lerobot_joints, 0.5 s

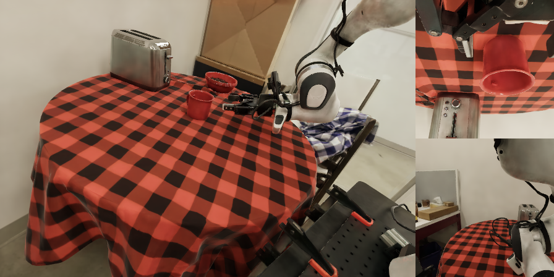R joints -39 41 12 -122 108 118 13, 615 -90 80, 79 56 -24, -58 81 -1, 88. Camera 168 407 345, 59 -60 -54, -59 -77 22
{"j1.pos": -39.1, "j2.pos": 41.2, "j3.pos": 12.1, "j4.pos": -121.9, "j5.pos": 108.0, "j6.pos": 117.7, "j7.pos": 13.4, "grip.pos": 100}

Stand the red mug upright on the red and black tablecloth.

{"j1.pos": -40.0, "j2.pos": 39.9, "j3.pos": 11.5, "j4.pos": -123.2, "j5.pos": 104.9, "j6.pos": 115.9, "j7.pos": 14.7, "grip.pos": 100}
